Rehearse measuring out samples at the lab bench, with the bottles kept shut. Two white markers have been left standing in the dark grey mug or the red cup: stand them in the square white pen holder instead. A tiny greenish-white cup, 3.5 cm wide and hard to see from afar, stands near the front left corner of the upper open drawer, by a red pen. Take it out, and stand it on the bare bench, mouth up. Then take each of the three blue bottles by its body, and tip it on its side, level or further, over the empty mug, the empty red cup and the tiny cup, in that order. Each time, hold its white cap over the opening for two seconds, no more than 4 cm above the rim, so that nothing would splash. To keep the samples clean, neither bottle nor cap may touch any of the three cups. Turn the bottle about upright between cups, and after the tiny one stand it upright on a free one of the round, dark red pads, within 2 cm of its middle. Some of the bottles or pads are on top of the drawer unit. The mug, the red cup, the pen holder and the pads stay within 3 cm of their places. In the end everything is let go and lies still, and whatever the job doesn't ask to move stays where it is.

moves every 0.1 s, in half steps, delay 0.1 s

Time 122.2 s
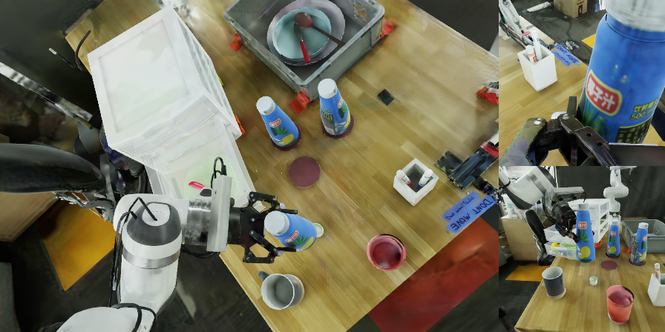C564 R462686279588548493492500400067e432578194

R497504506
R499504504
R499504504
R500504506
R497508503507502501490
R496514501517504503490
R490528499544514504490
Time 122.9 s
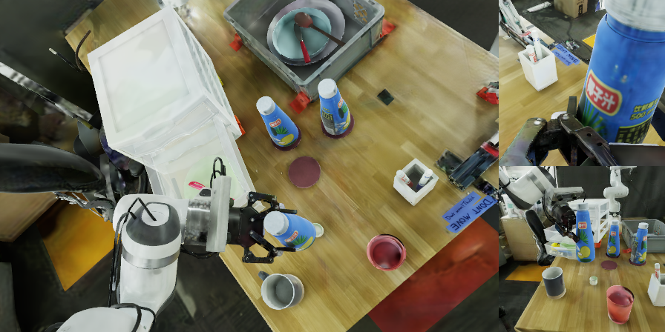C564 R461686279588548494492502400067e432578194

R489540494564520507490
R486548489586526507490
R489550486600530507490
R489546483609532507490
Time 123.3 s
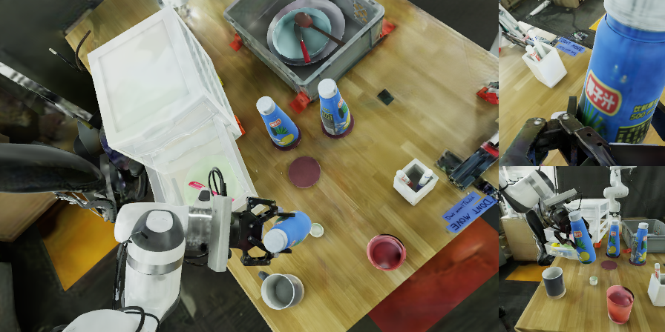C564 R458693279585553499479532408067e432578193

R489542483612534507490
R486538483615534507490
R480536486616534506490
R479530487616534506490
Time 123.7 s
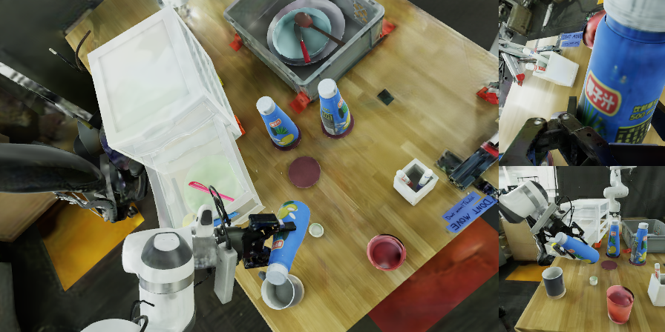C564 R455703276584552514460578451067e431578193

R479530490615534507490
R486522494602528506490
R496512499589524504490
R506500500568518500490
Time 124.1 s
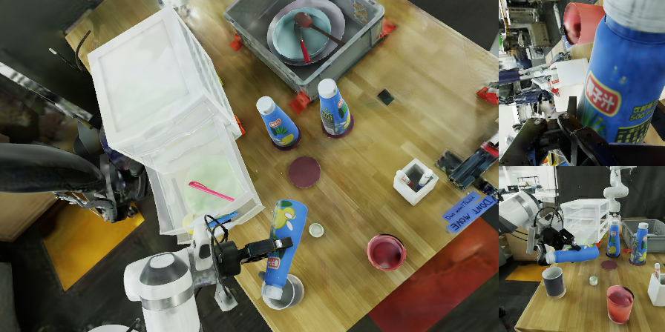C564 R452707274585547524452588498067e428579194

R511490503554514497490
R511486506540510497490
R511484506530506496490
R508486506518502493490
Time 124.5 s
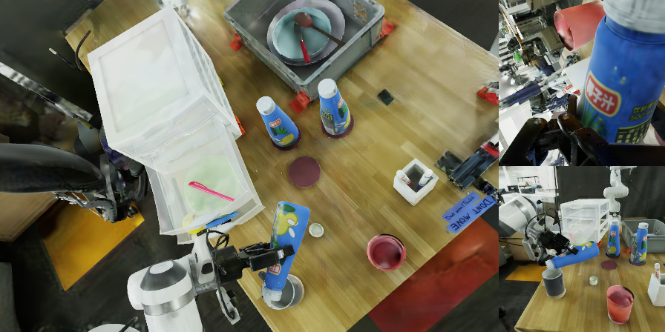C564 R452708273587542527451583528067e427580195

R508486506510498493490
R506488506506496492490
R506490506504496493490
R506490506503496492490
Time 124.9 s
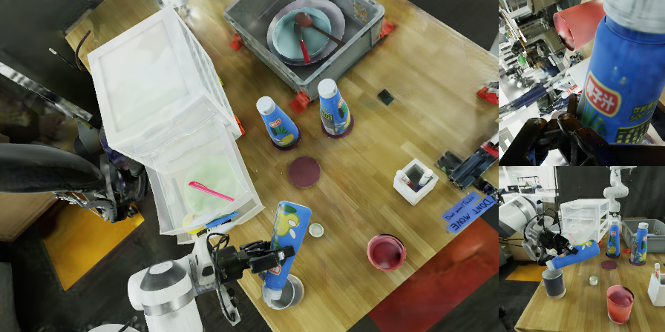C564 R453707273587541527451581532067e426580195

R506490506503496492490
R504492504501496493490
R501496501
hold
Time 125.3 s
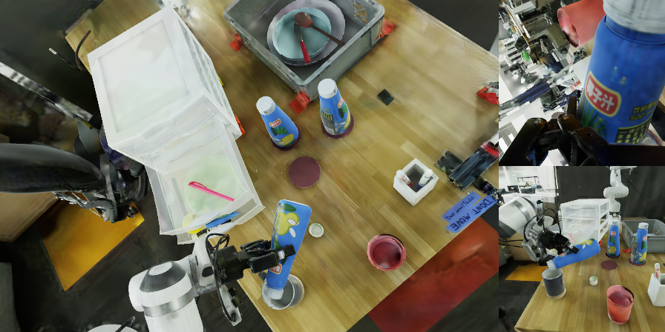C564 R453706274588538529453583532067e426580195

hold
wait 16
R500504500490500504490
R501508499482502510490
R504512499465502516490
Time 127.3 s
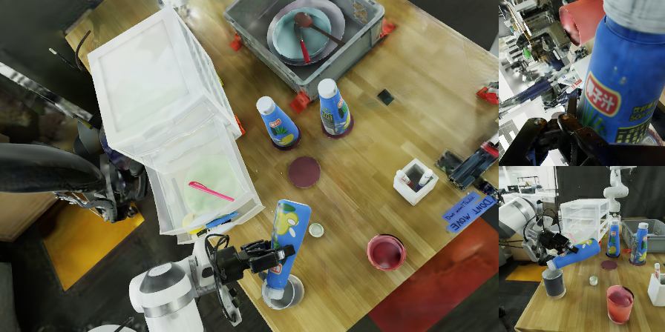C564 R453706274588538529454583530067e426580195

R507512496453506521490
R510506496441506528490
R511498494432506534490
R513492493426506537490
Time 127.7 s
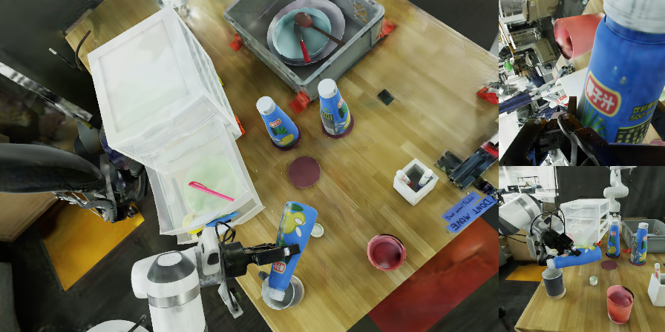C564 R455709273585550517448584513067e429580195

R514486492425504538490
R517484489418504542490
R518482487411504547490
R525478483400506550490
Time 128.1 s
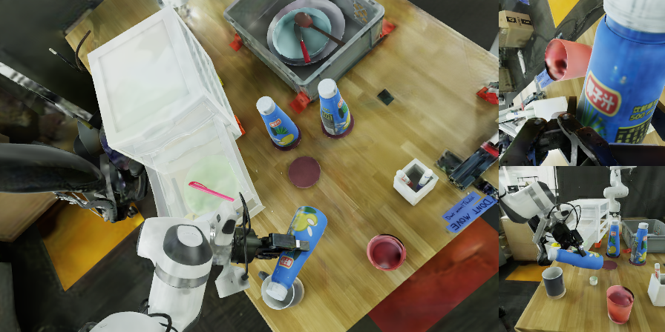C564 R461707269573567487432571481067e435580196

R527480484394506552490
R527488487388508555490
R525494492388510558490
R530502493400510552490
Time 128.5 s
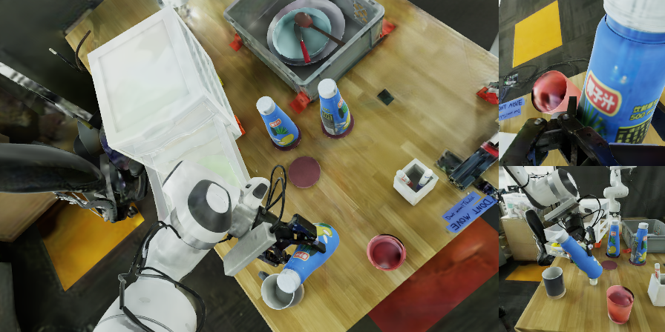C564 R468700264558562448419537454067e441587203

R535508496412510548490
R537518500443504551490
R535524501470502555490
R520524506492496576490
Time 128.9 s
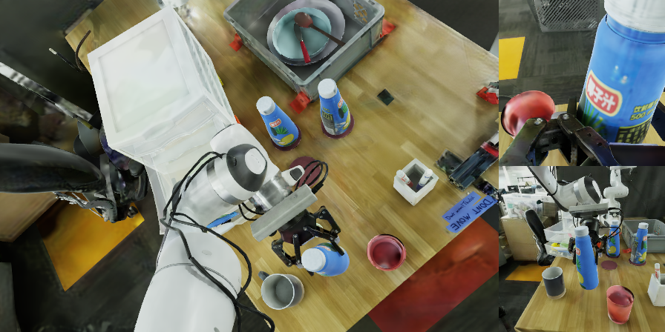C564 R475702262547550427415504448067e446600213

R506518506501492595490
R492518511510490609490
R483516511513488615490
R479514510514488610490
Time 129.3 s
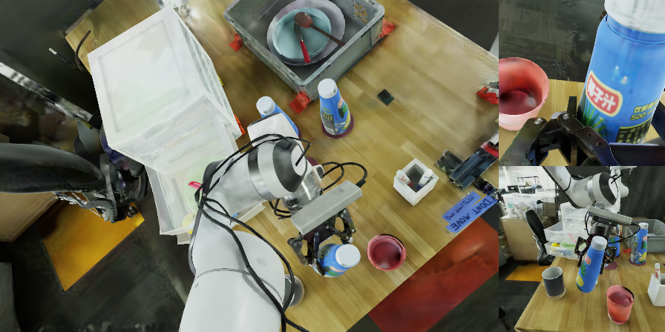C564 R478706262524563427423467446067e456601211

R476516510514488605490
R475516514516488598490
R473518521514488593490
R473520527516490598490
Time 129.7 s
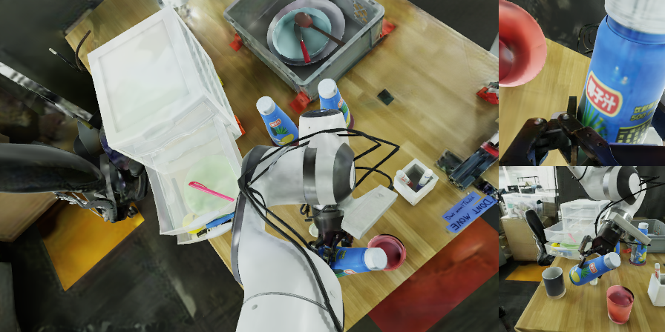C564 R478708261494571430451437440067e467601207

R472518528514490605490
R475510525511490602490
R480504525511492596490
R483498525511494579490
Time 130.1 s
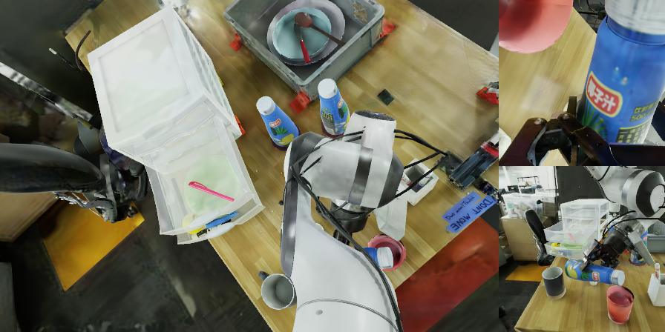C564 R476710261467565431487425435067e476610207

R484492527511498565490
R486488525510498549490
R486484523509500540490
R487484521509500528490
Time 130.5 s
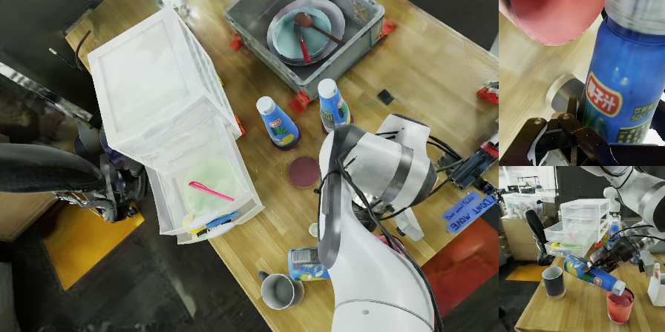C564 R475711261452555431510426434067e482621208

R489486520507502521490
R489486517506502514490
R490488516504504513490
R489488514506504511490
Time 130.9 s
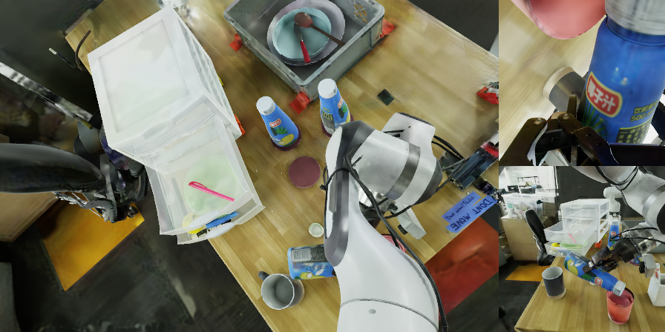C564 R475710262450553431515427433067e482624209

R490490513506504511490
R493492510504502510490
R497494506503502506490
R497498503
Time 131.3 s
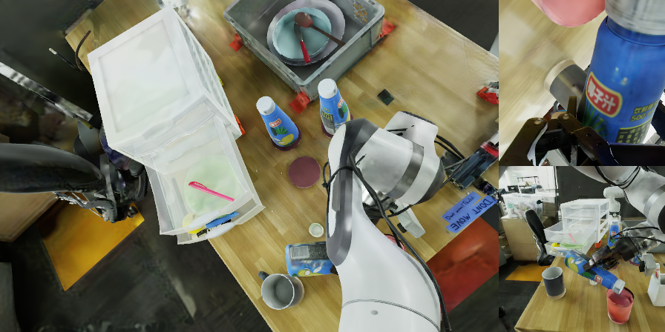C564 R474709264447552433517429432067e482625209

hold
hold
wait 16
R503502500500500489490
R503504500500500480490
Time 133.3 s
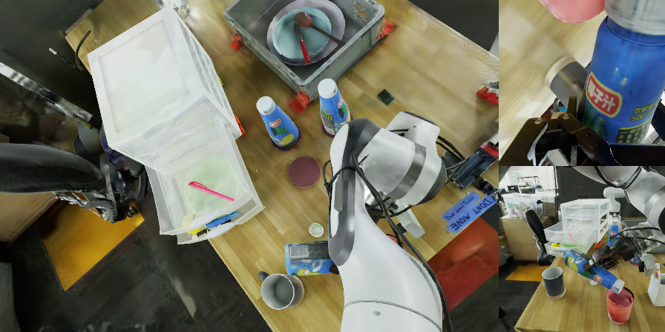C564 R473709264446552434517430431067e482624209

R506504500500500463490
R508500497500498449490
R514486497500496426490
R518472496500496407490
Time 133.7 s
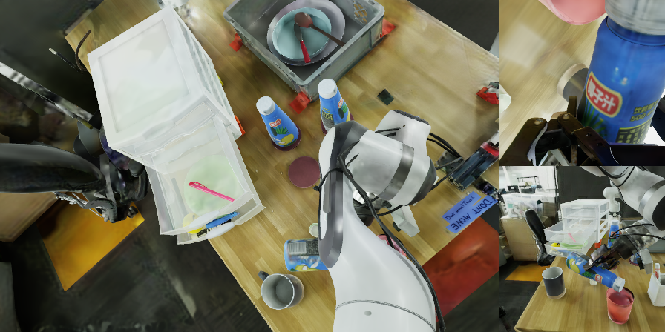C564 R473711266452560436505429430067e481619208

R524454496501496391490
R528440497501496380490
R534438497503496376490
R537442500506498373490
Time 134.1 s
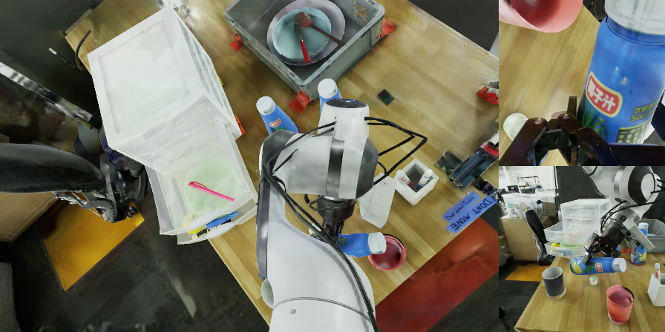C564 R475706269493576435465437430067e468603207

R537452506506500373490
R537460508507500374490
R537468523508500381490
R535470533507500388490
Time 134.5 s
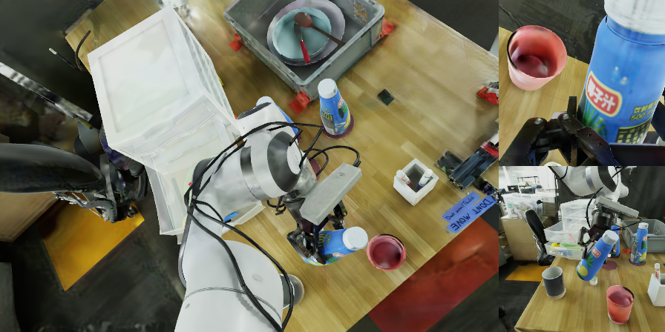C564 R478701270538568437436471429067e453596209

R531474551507502414490
R525482574508506435490
R520506590530518459490
R516524600549528473490
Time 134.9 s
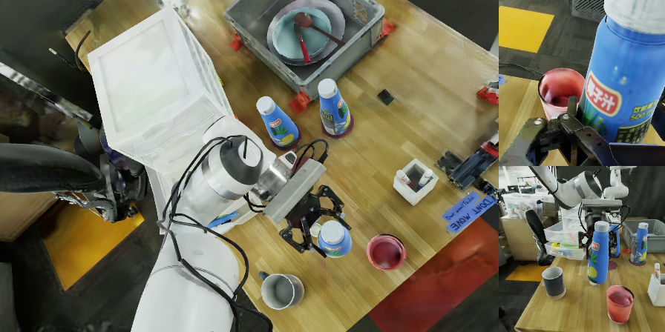C564 R481699275559554440430498429067e445600213

R513542598572540482490
R506552593588546486490
R497560582598552490490
R493558569602552491490
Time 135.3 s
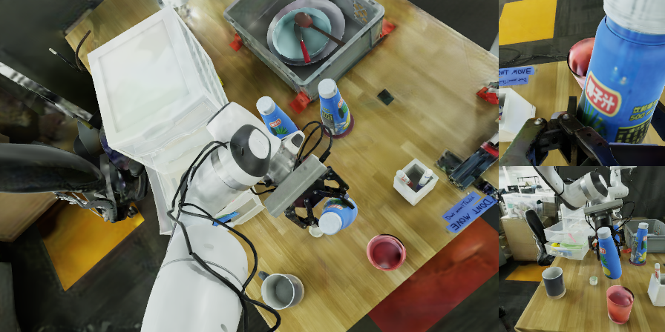C564 R482707290553572455418529450067e447601214

R487556555603552490490
R483554545602552491490
R480552540599548491490
R482550538593546491490
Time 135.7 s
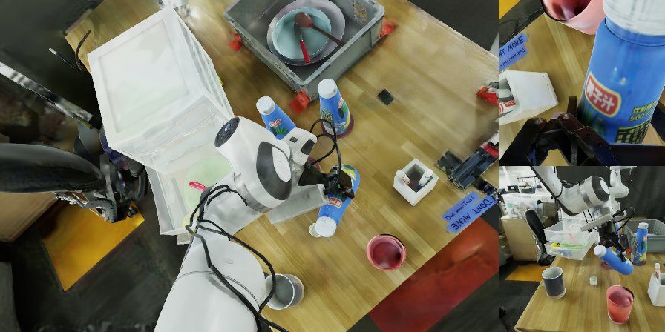C564 R481719301547587485412546494067e449596210

R484544533586540490490
R486536531581538490490
R489524525575534490490
R492512523571532491490
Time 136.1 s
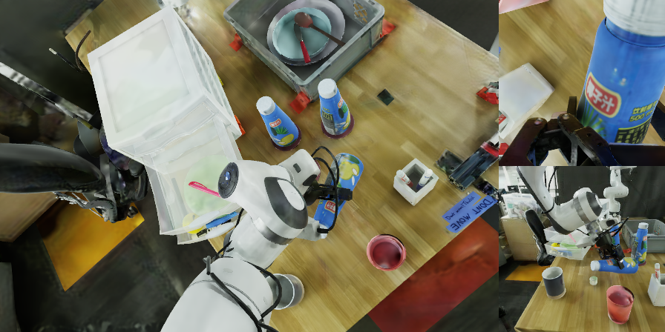C564 R480727306548587510415544529067e448594208

R496500518559528491490
R501492516551524491490
R501486516540516491490
R503484517533512493490
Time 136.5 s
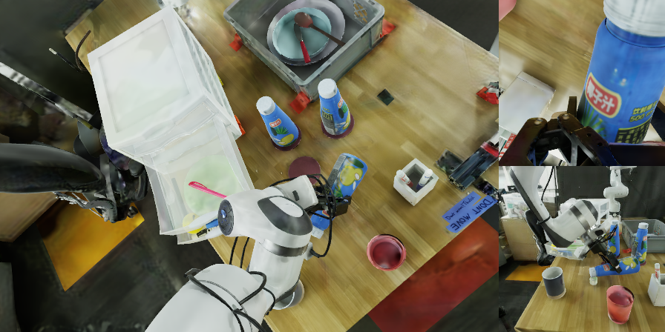C564 R479729306553580527422534553067e442594209

R503484517524506493490
R504486516518504493490
R501486516511500494490
R500488517507498493490
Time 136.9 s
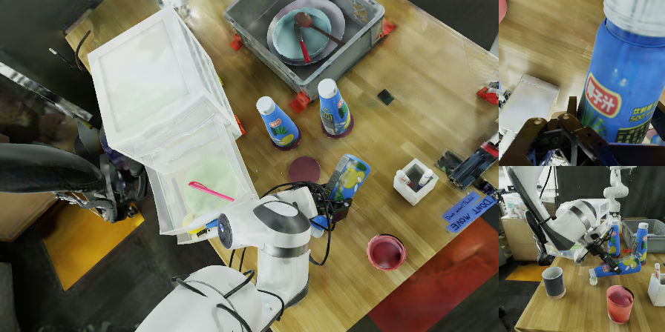C564 R480729306555577532426528561067e439594209

R499486518504496493490
R499486518504496493490
R499486518504496493490
R497488517504496493490
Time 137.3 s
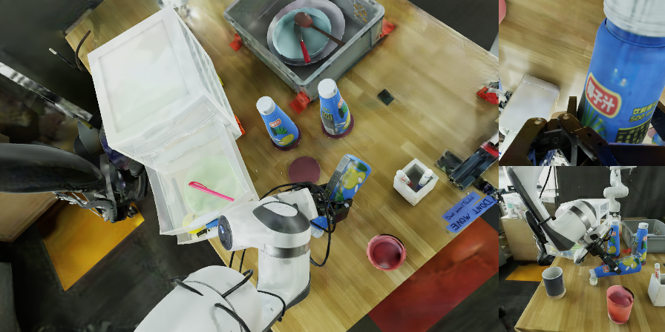C564 R480728306556576533426527562067e438594209

R499490516503498494490
R501492513
R504496507
R506500503
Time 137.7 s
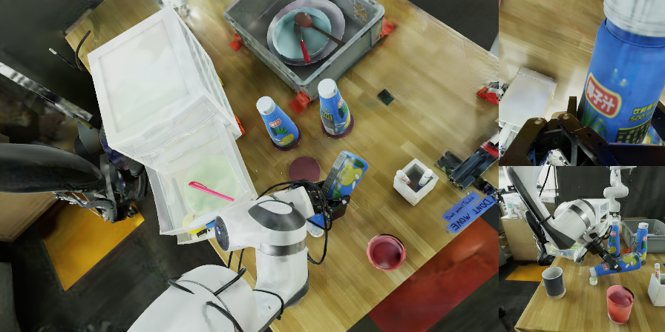C564 R479727308556575535426527561067e437594209

R506502500
R503504500
R500504500
R500504500
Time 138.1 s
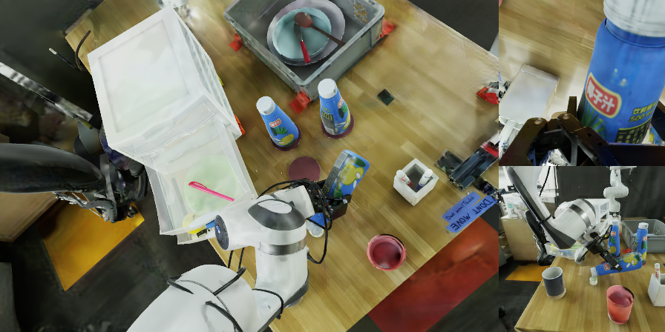C564 R480726308557574535427528562067e437594209

R499504501
R499504501
R499504501
R499504501
R499504501
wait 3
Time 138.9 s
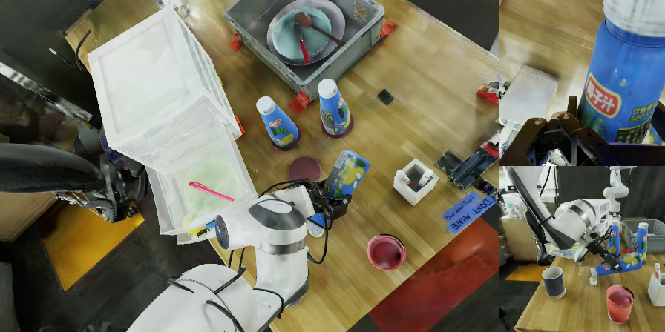C564 R480727308558574535426528562067e437594209

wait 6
R503502497496502507490
R503504494493504513490
R501502490486510525490
R501500487482512538490
R494486483476516550490
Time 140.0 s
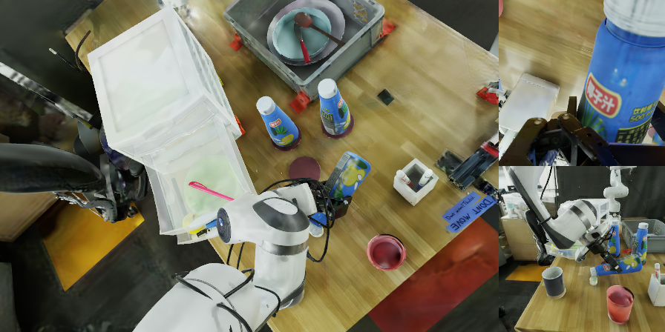C564 R480729307553581527428526564067e442594209

R489470480475518557490
R479448476472520562490
R467432470469522565490
R453416465465524572490
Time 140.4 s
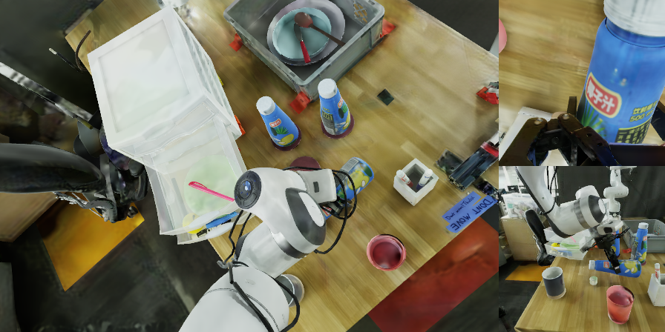C564 R478726304527596508430514570067e454592205

R443406460462526578490
R439400459460528585490
R441398460460532588490
R442400462459534589490
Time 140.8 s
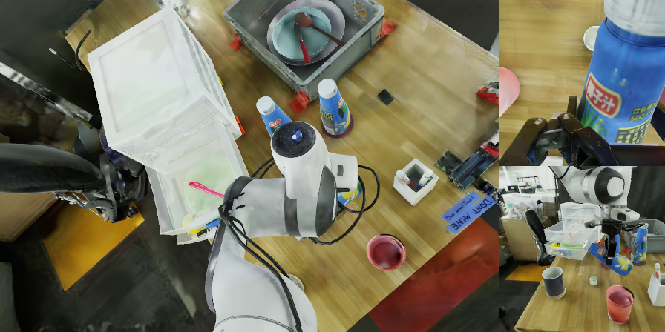C564 R470713297492599488437504578067e463590200

R445408468459536589490
R445420479460540591490
R448428487460544591490
R455446511466552582490
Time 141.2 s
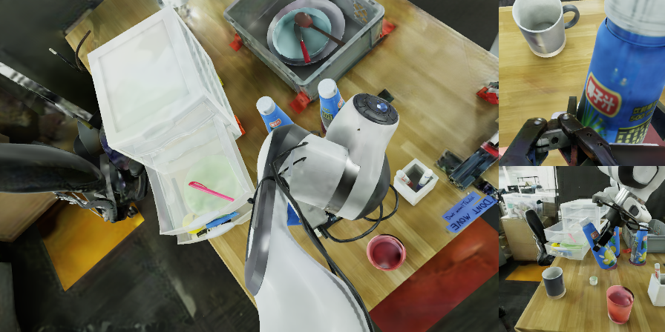C564 R461697289447580473452498588067e472594199

R463462531470560569490
R472490565479572552490
R477508588483580537490
R485530612489588520490
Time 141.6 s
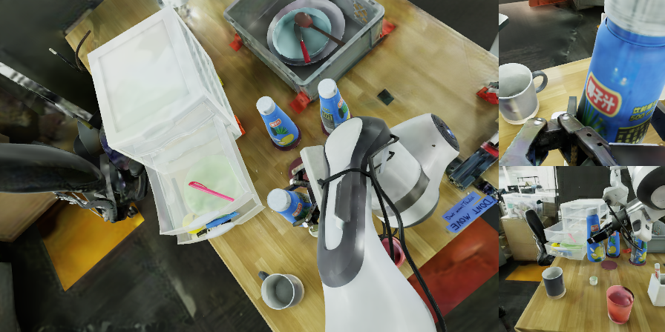C564 R455691294416552485480495598067e481603199

R487546620489592508490
R490554615489590503490
R493556606489586500490
R499560595487580499490
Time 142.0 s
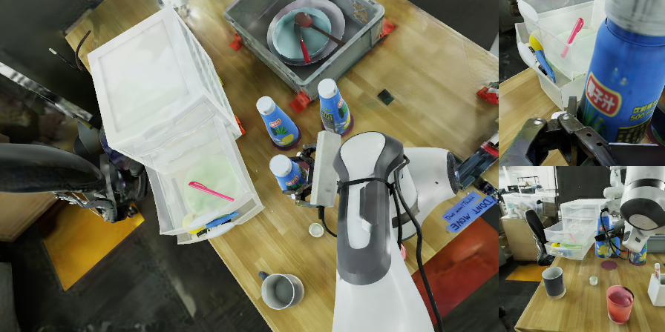C564 R452697316415544527528496596067e482604199

R501564589487576496490
R506574565487560496490
R506586542489544497490
R510588518490528499490
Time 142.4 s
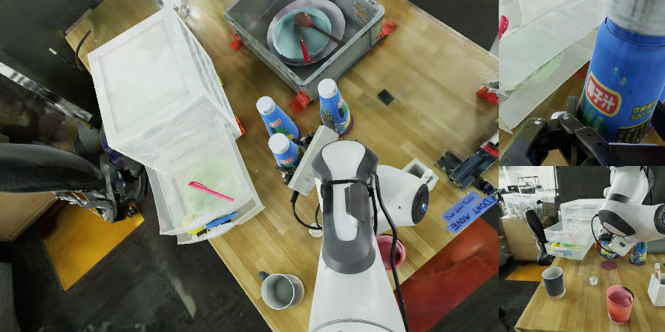C564 R451705329427545551556498583067e481605201

R514586506493518499490
R518572501496512499490
R520558503497508497490
R520538506497508497490
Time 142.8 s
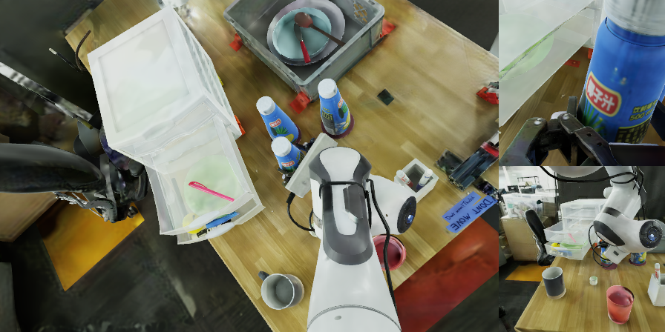C564 R450715329429546553560500580067e481609203

R520526506497508497490
R518520504497508497490
R517516503497506497490
R516518501496506496490
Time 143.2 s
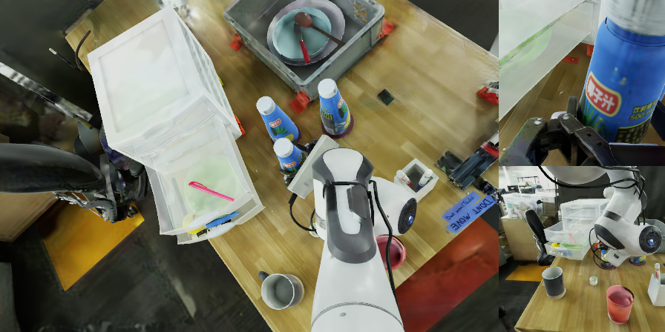C564 R451716329429545553560500580067e482611204

R516518501496506496490
R513516501497506497490
R508514500
R504510499
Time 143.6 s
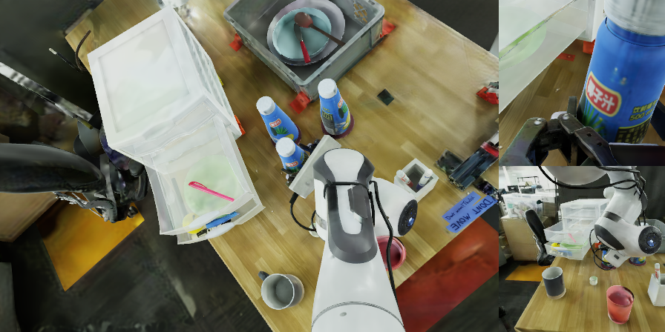C564 R452717330430546555562500579067e482611204

R501506499
hold
hold
R500502500499500499516
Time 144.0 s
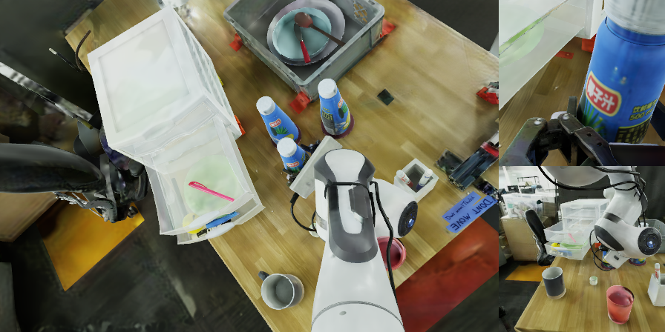C564 R453718330431547555562500578067e482611204

R501500499499500499516
R501500499499500499516
R501498499500500500510
R510488490
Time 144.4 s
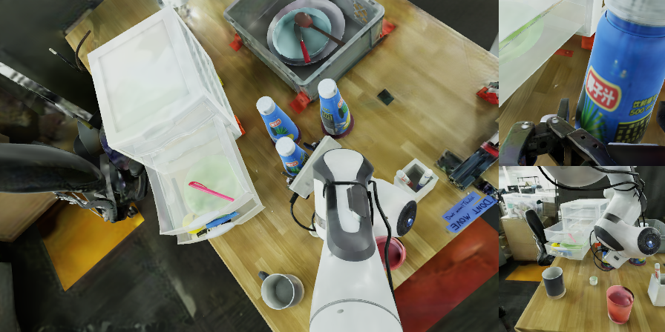C564 R453718330431548555562500578082e481611204

R520480483
R542458463
R561434445
R569412428
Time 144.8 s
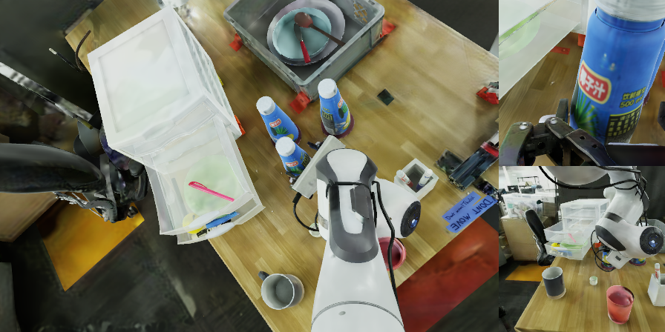C564 R458716329433548556563499577083e482609202

R571398415
R551410421497496503500
R528428429494494503500
R503458443493494501500
